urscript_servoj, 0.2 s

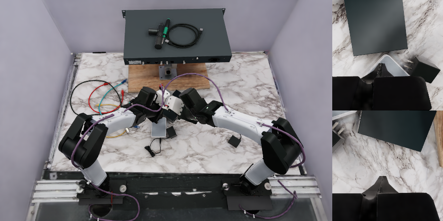R joints 43 91 61 -24 6 -34, 302 -72 101, 48 31 -82, 86 -33 38, 0. L joints -33 96 51 1 14 4, 324 54 59, 45 -57 -69, -71 -69 11, 0. Camera -156 40 965, 49 -1 -87, -2 -100 0
servoj([0.7485, 1.5891, 1.0562, -0.4236, 0.1079, -0.5925]) # right
rq_move(255) # right
servoj([-0.5772, 1.6813, 0.8916, 0.0126, 0.2448, 0.0703]) # left
rq_move(255) # left

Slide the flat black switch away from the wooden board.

servoj([0.6876, 1.5248, 0.9025, -0.0770, -0.0302, -0.1811]) # right
servoj([-0.4789, 1.8664, 0.9848, 0.2974, 0.3435, 0.1835]) # left
